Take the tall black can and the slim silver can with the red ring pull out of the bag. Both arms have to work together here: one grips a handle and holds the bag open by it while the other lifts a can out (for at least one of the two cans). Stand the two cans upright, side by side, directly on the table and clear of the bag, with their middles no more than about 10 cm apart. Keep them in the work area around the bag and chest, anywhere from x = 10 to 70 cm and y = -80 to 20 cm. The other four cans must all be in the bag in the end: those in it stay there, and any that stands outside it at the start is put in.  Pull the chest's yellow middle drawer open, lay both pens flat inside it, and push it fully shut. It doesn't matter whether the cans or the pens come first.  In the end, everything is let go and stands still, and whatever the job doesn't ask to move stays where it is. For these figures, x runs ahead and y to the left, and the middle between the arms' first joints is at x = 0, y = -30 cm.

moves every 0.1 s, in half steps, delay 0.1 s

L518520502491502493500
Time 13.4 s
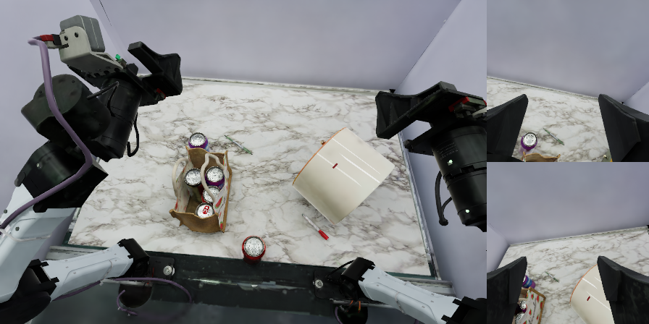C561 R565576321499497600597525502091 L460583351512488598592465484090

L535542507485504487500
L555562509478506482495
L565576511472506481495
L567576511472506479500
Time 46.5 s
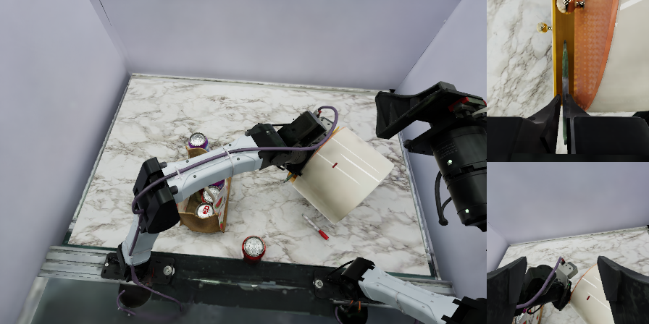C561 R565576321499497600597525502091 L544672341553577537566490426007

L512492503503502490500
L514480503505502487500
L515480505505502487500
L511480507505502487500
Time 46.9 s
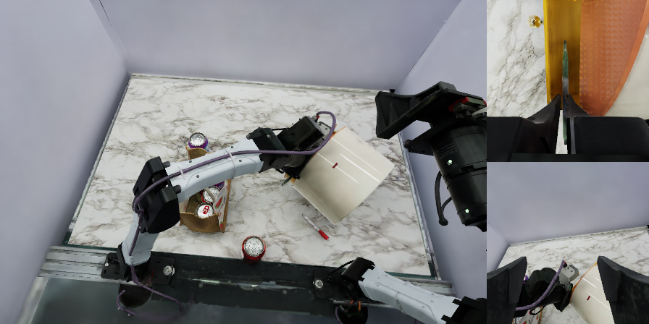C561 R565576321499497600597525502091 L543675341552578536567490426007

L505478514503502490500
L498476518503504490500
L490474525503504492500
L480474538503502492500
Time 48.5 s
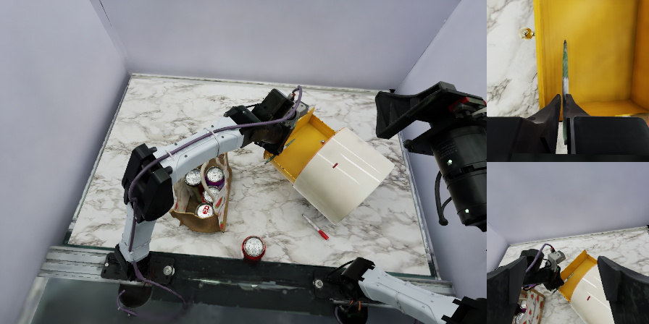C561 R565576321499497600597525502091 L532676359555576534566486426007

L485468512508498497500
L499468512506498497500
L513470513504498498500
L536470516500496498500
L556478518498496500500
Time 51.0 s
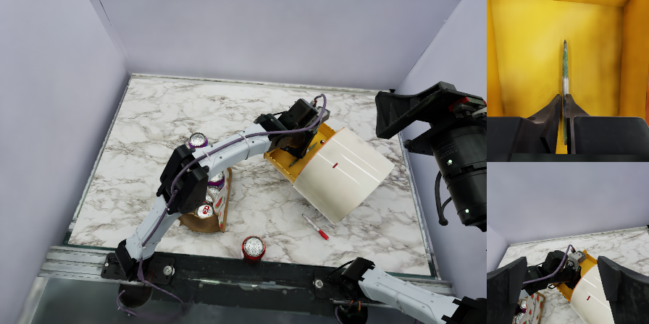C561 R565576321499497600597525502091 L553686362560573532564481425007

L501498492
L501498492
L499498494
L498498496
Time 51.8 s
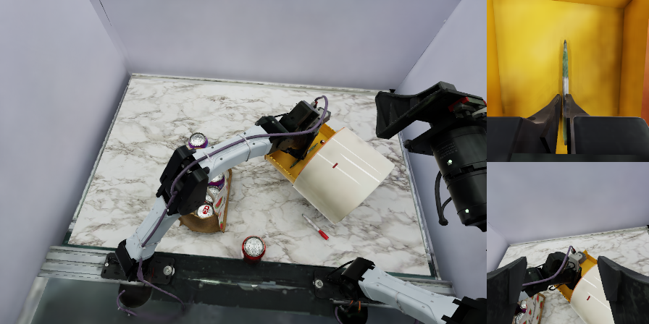C561 R565576321499497600597525502091 L553686361559573534565481426007

L496498498
L496498498
hold
L498500498498500500514
L498498500498500500514
L500500500498500500512
hold
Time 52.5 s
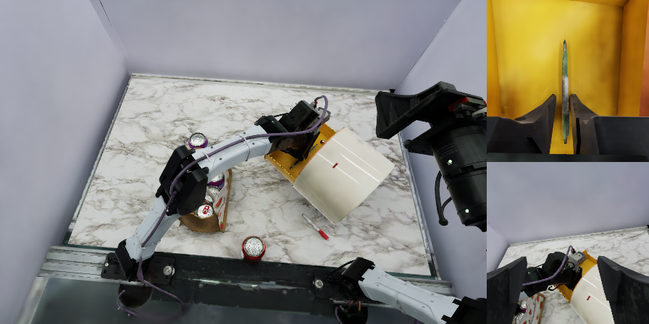C561 R565576321499497600597525502091 L553686361559573534565481427019

hold
hold
hold
L485476495498500504500
L471452489497502506500
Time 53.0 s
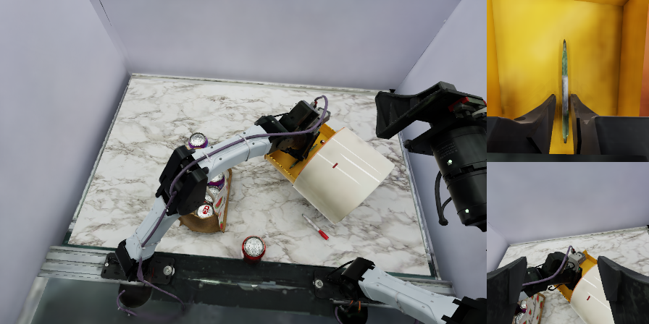C561 R565576321499497600597525502091 L552686361559574533565481427020

L462410484502506500500
L462370482509512491500
L455356470520524482500
L450364459528536477500
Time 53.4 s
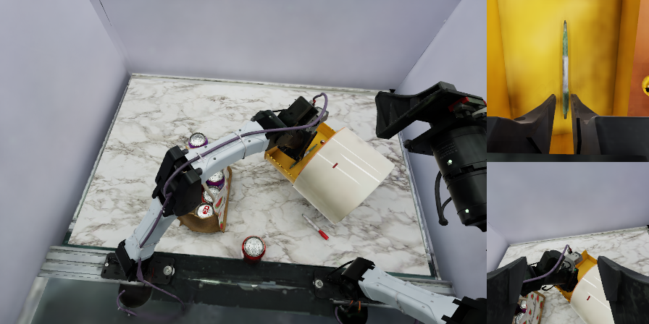C561 R565576321499497600597525502091 L547679357556577530565482426020

L440412448528542481500
L451450449528546481500
L472478465526540483500
L482494460526542483500
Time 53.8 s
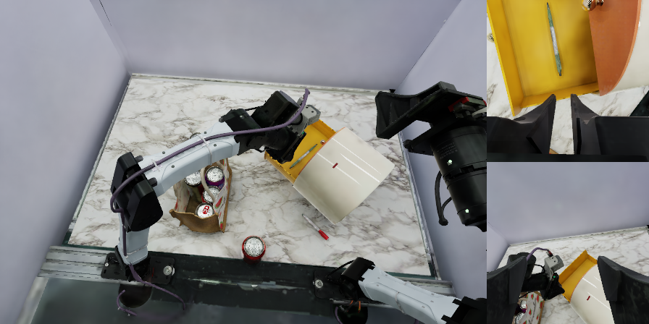C561 R565576321499497600597525502091 L535665346565571526551486415020

L489494453528544481500
L498490462526538481500
L513484450528542477500
L528486443532544475500
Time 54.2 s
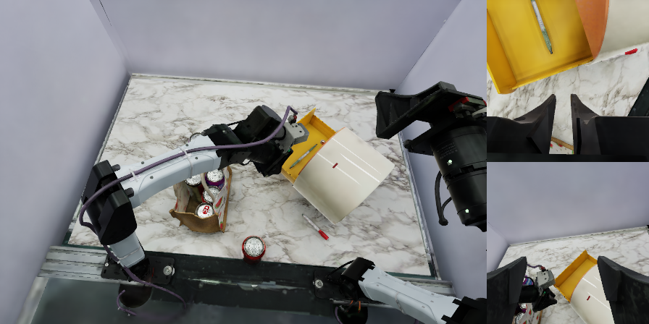C561 R565576321499497600597525502091 L528668338569569520537491407020

L529496447526538479500
L538504438526542479505
L546502441528542475505
L542502454524536477500
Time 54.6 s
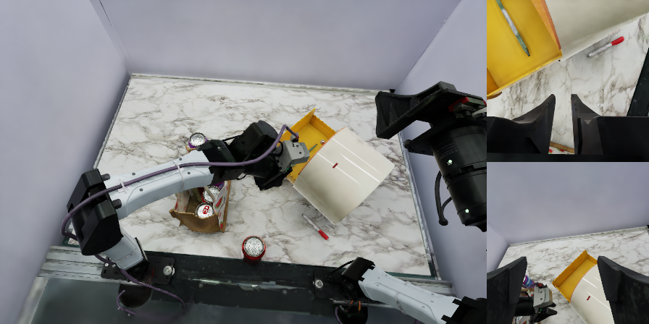C561 R565576321499497600597525502091 L529670329575565514520497402022

L549506447524540477500
L561502446526542475500
L554502454524536476500
L557512448524540477500
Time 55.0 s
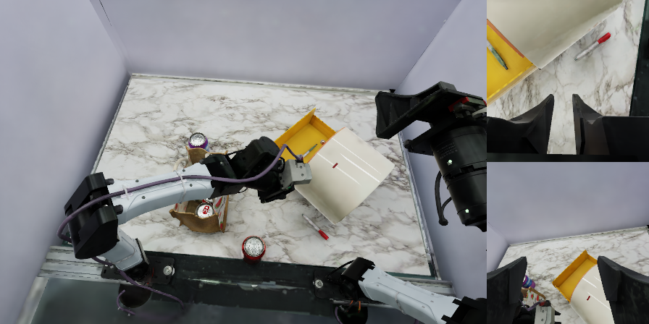C561 R565576321499497600597525502091 L533674320579561506504504400024

L563516445524542476500
L556514456522536478500
L561530450522540478500
L565542445522542480500
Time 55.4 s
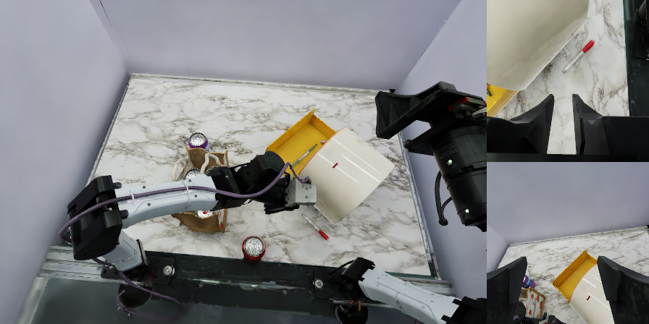C561 R565576321499497600597525502091 L539675313584555498488513402024

L556540456518536482500
L559544450520538480500
L561542448522542476500
L556534458518536478500
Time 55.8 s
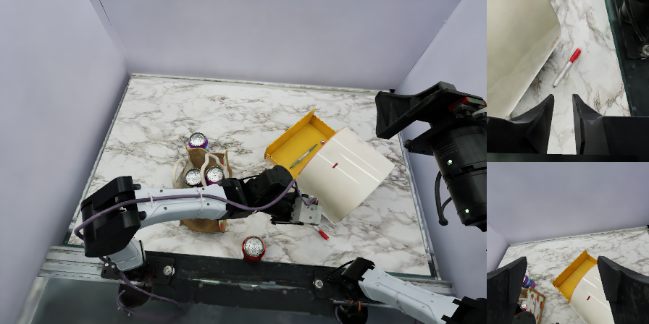C561 R565576321499497600597525502091 L545681306585552488474521406024

L557546452518538478500
L555552452520538476500
L552546457518534476500
L547558469514530480500
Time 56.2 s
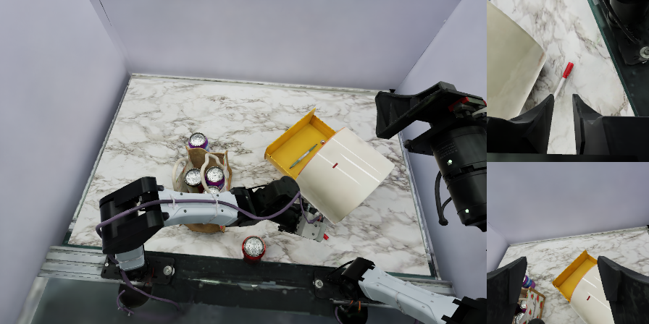C561 R565576321499497600597525502091 L552687300585548479462529412024

L543554486511522485500
L542550496507518487500
L540542496507516489500
L540524498505514485500
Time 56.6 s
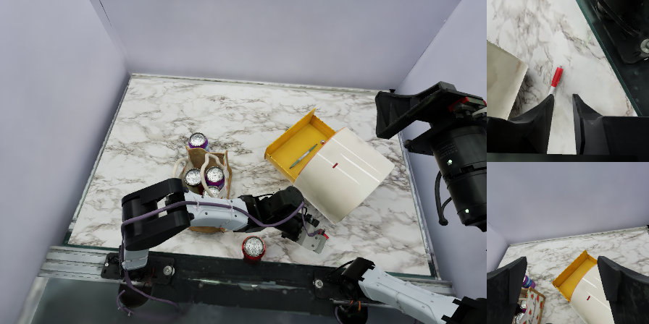C561 R565576321499497600597525502091 L555698297583549474455532417024

L543506504504510483500
L541498508504510483500
L539498510504508483500
L535500513505508485500
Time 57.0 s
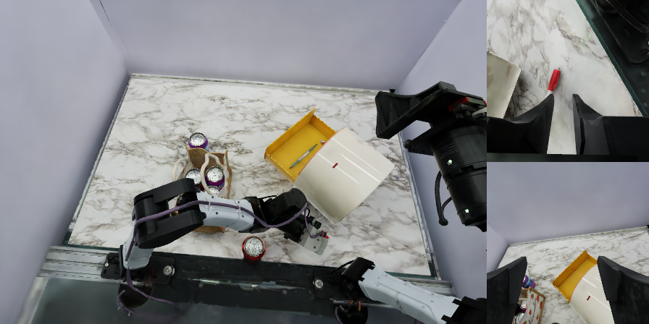C561 R565576321499497600597525502091 L558702297583549472453532418024

L532504515503506488500
L532506517503506488500
L530504517503504488500
L524502516503504490500
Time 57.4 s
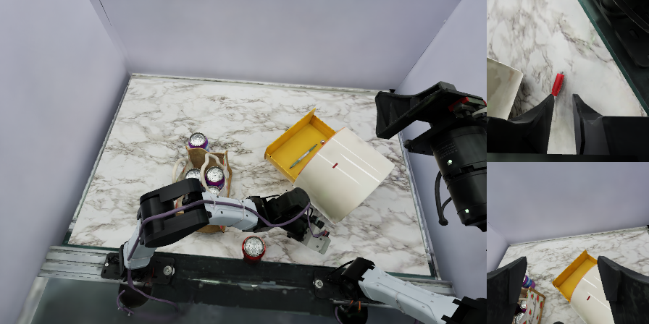C561 R565576321499497600597525502091 L560703298583548472453533418024

L521498512503504490500
L519494510503504488500
L519496510503504488500
L517500510501504490500
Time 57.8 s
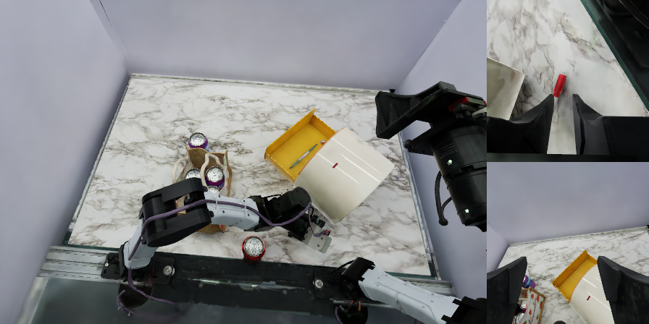C561 R565576321499497600597525502091 L561703298583548472453533418024

L515498509501504490500
L513496507501504492500
L508492501501504494500
L506490497
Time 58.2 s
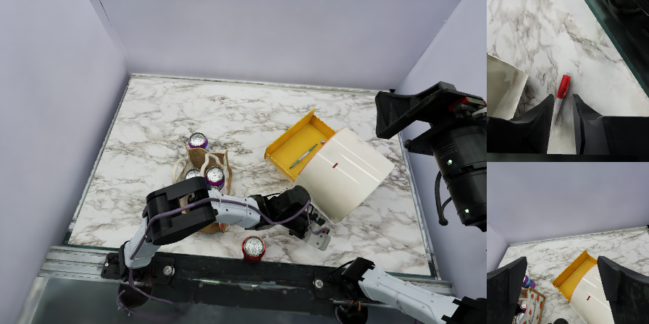C561 R565576321499497600597525502091 L563704300584545471453535419024

L502496498
hold
hold
L498504498
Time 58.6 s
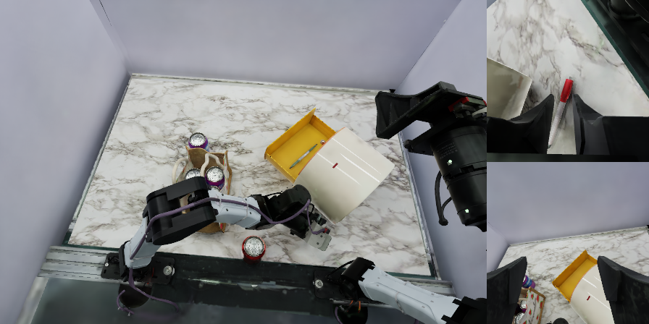C561 R565576321499497600597525502091 L564703300585544470453536420024

L498504498
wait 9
L499508508498498500500
L502512516496498498500
L503520526494496497505
L503524532491494495505
L505518534491494493500
L506506523493496491500
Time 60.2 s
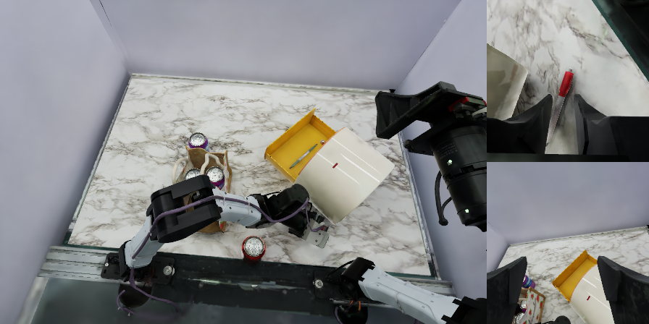C561 R565576321499497600597525502091 L563707302585545471454534418028

L507500511495500492500
L507502505495500492500
L504506504495500494500
L503510506
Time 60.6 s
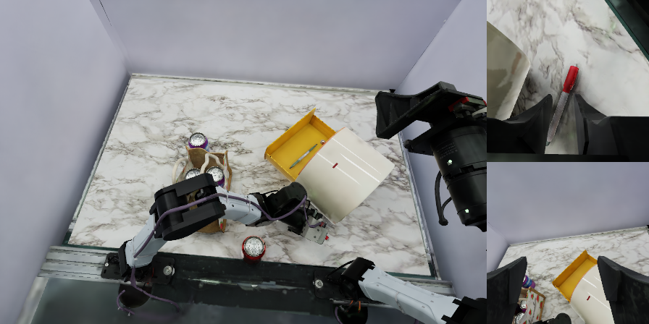C561 R565576321499497600597525502091 L563709304586543471455534417029

L499516506
L497518506496500500500
L494518505
L492518505
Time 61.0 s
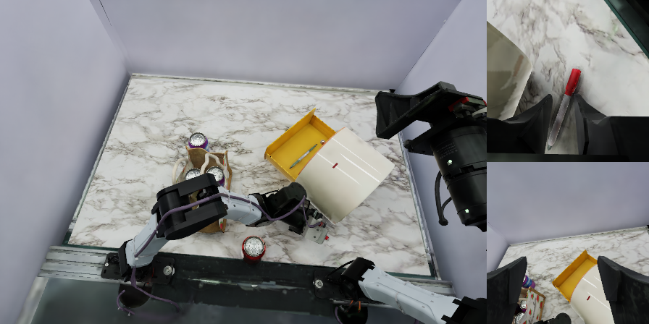C561 R565576321499497600597525502091 L564709304586541471456535418029

L492518505
L492518505
L492518505496498504495
L492516505496498504495
L494516505496498504490
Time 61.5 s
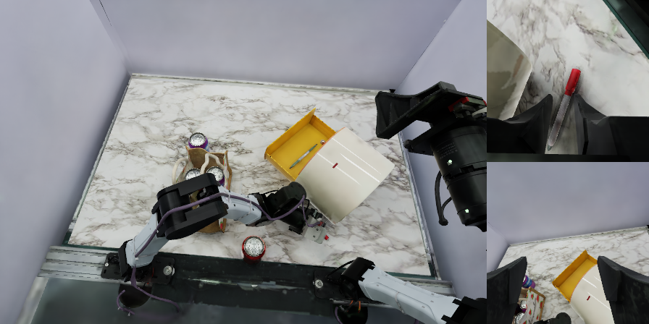C561 R565576321499497600597525502091 L564709304586540470455535418026

L494516505498496504490
L495514507498496504490
L495512507500496504492
L495512507500496504493
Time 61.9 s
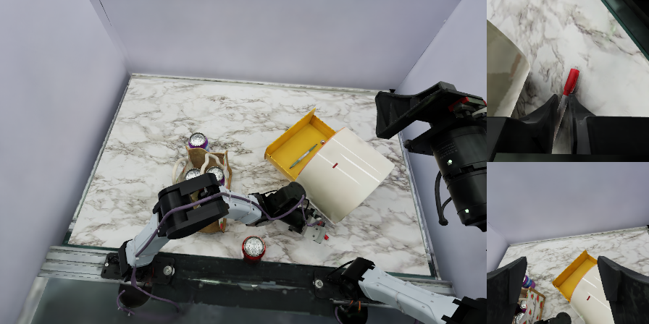C561 R565576321499497600597525502091 L564709304586540469455534418013

L495510507500496504494
L494510503500496504495
L494510501498498504495
L494510499498498504495
